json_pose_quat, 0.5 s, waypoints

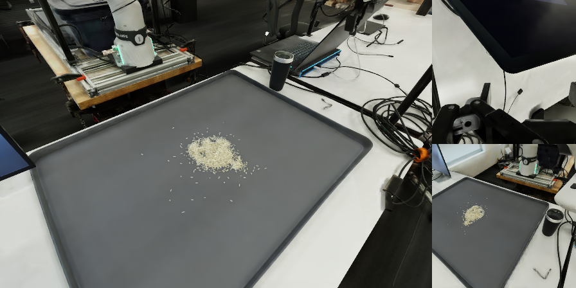R 647 542 242, 0 62 -79, -3 79 62, 88. Camera 924 -352 454, -52 47 -72, 65 76 3
{"arm": {"position": [0.647, 0.542, 0.242], "rotation": [0.007, -0.014, 0.945, 0.326], "gripper": 0.088}}

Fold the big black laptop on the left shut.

{"arm": {"position": [0.653, 0.565, 0.232], "rotation": [0.003, -0.004, 0.947, 0.320]}}
